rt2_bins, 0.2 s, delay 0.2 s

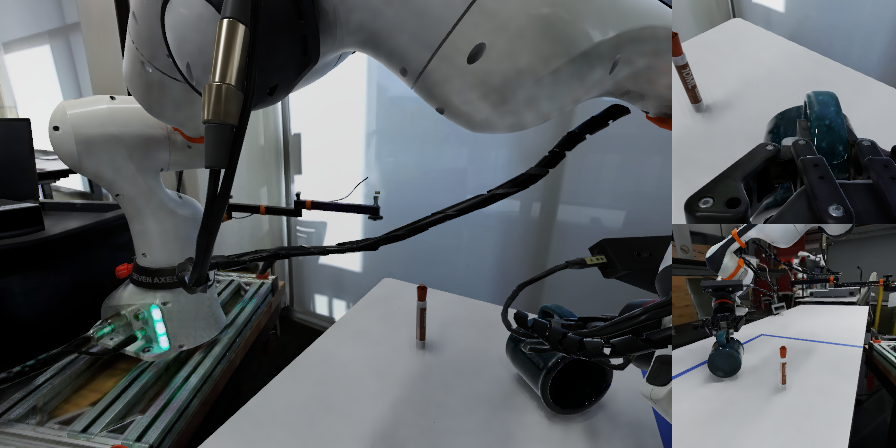R 600 -14 116, -28 83 -48, 95 31 -2, 25. Camera 357 -493 399, -16 94 -30, 99 17 0

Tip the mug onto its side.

0 128 128 128 128 128 128 139
